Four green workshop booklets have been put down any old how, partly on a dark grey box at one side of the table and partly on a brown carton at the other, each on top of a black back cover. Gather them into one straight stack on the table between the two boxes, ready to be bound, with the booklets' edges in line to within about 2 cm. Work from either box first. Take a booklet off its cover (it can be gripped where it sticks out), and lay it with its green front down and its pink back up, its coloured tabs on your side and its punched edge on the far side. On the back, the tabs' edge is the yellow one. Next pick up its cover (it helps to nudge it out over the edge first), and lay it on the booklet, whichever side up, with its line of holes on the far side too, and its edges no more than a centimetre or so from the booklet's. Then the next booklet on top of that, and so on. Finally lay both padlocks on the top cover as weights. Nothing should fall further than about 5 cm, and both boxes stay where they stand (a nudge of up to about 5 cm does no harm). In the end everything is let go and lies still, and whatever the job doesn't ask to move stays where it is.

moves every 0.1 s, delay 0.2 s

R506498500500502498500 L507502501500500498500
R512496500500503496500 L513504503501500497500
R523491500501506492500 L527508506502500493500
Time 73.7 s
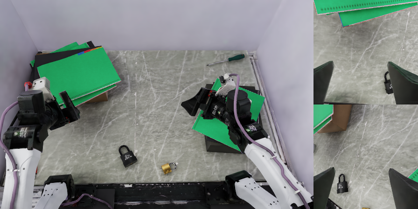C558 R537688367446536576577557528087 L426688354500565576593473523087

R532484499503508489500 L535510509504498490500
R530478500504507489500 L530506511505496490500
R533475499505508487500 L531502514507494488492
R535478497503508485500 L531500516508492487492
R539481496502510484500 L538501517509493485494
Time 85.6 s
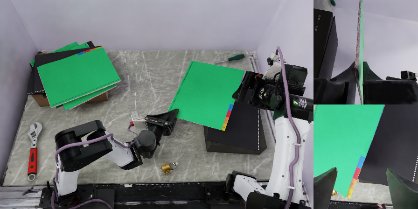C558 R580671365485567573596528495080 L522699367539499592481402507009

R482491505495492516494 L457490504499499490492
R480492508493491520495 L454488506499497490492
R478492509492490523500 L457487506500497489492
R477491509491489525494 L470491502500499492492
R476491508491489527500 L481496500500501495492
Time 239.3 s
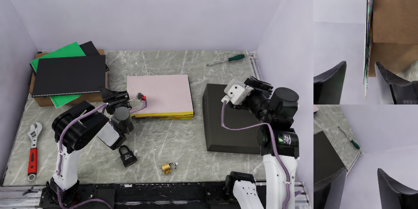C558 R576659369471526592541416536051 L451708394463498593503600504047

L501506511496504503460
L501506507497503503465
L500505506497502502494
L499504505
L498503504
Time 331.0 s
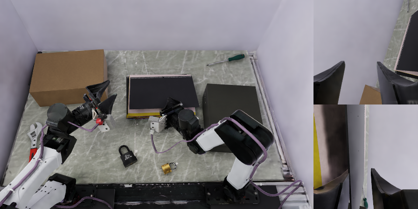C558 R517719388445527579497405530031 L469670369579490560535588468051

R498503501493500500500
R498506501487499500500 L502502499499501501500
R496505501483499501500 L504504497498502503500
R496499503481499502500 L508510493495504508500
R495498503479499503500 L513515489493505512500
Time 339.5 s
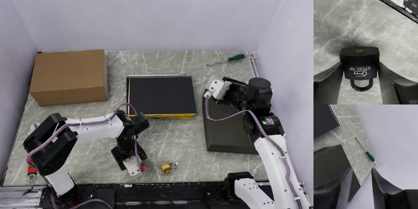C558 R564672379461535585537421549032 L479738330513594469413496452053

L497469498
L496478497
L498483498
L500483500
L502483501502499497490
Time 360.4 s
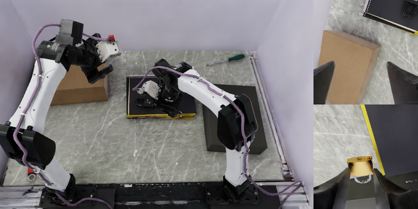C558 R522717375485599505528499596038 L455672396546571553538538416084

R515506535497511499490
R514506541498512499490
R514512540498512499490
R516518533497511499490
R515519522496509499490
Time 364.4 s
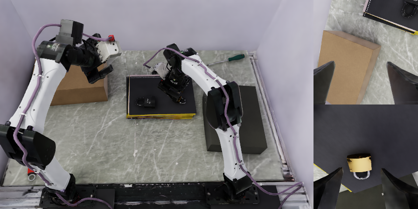C558 R529726400485598509550499586062 L455672396546571553538538416084

R531433481509505506500
R537422477514506510500
R527437480513504509500
R524439482517504511500
R523448483518504512500
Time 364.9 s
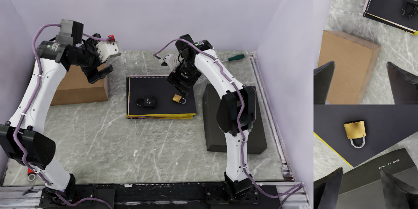C558 R539708396483597516556496582062 L455672396546571553538538416084

R528453474519504513500
R531443473523506515500
R529441478526506514500
R522445481526505513500
R511462487520502510500
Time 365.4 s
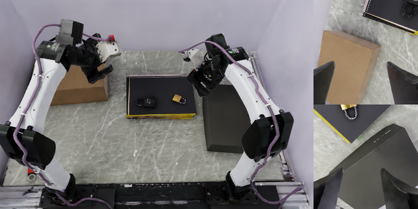C558 R553691386476590537566488574062 L455672396546571553538538416084

R504475492515500508500
R498485499509499506500
R496490502506498505500
R494491503505497504500
R495491503505498503500
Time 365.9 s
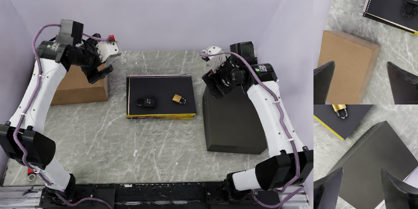C558 R560680380471579554572480567062 L455672396546571553538538416084

R494492502504498503500
R494492501504498503500
R496492501504498502500
R497493500503499502500
R498495500
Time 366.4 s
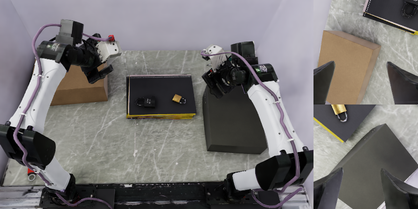C558 R559680381469577556571480567062 L455672396546571553538538416084

R499498500
hold
hold
hold
hold
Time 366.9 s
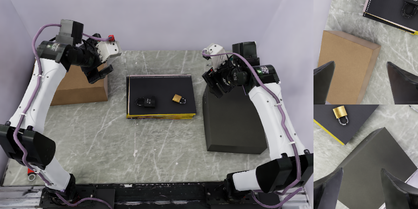C558 R558678381468575557571479567062 L455672396546571553538538416084

hold
hold
hold
hold
hold
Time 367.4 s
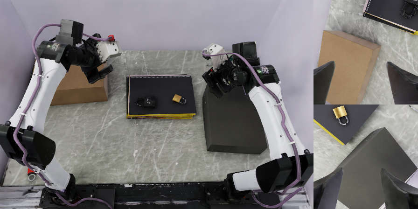C558 R558678381468575557571479567062 L455672396546571553538538416084

hold
hold
hold
hold
hold
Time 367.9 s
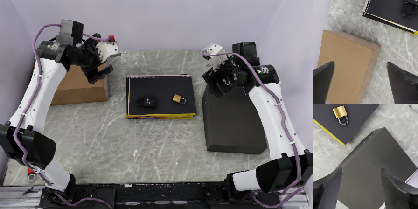C558 R558678381468575557571479567062 L455672396546572553538538416084

done
